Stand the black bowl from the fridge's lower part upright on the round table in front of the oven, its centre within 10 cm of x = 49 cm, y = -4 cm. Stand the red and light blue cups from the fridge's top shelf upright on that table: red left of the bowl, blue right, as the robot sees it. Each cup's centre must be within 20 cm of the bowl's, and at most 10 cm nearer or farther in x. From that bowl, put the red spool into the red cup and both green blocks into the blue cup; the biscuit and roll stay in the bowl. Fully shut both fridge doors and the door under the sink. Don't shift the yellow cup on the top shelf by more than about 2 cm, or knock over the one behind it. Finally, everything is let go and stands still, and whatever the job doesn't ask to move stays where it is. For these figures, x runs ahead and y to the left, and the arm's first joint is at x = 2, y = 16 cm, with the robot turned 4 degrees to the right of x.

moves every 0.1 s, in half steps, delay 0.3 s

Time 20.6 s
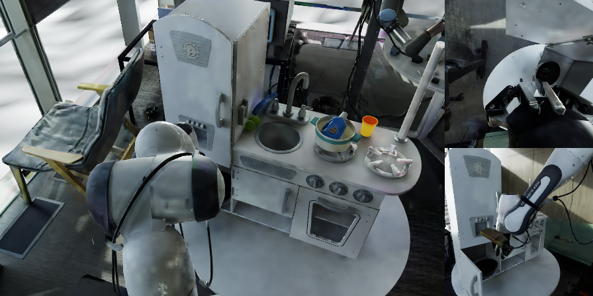C543 R474750457501598518510482598038e471617352

R527618582507498498500
R514574562507498498500
R509534544507498498500
R505504528507500498500
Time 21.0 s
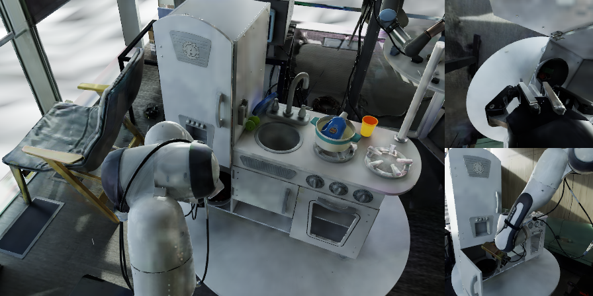C543 R481773467501598519507481598038e469629373

R503488519506500500500
R503482513506500500500
R504486509506500500500
R505488505
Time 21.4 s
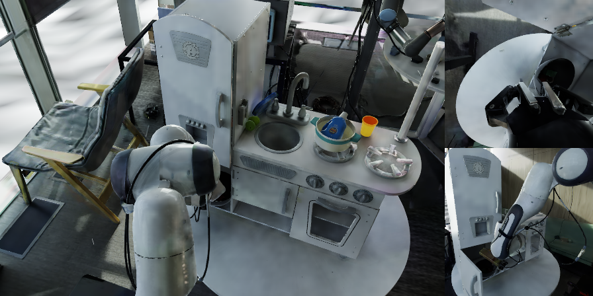C543 R482782472501598519507480598038e470637381

R504490501
R501492496
R500494494
R498496493
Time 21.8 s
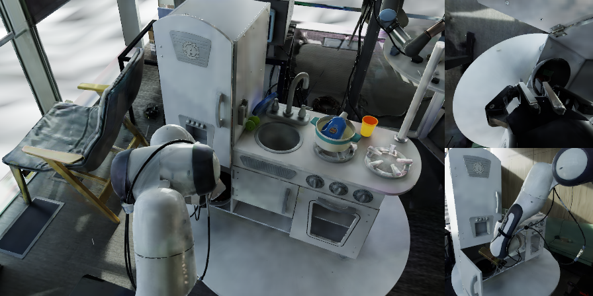C543 R483781474502598522507478597038e470638381

R498496491
R498496491
R500496494
R499498496
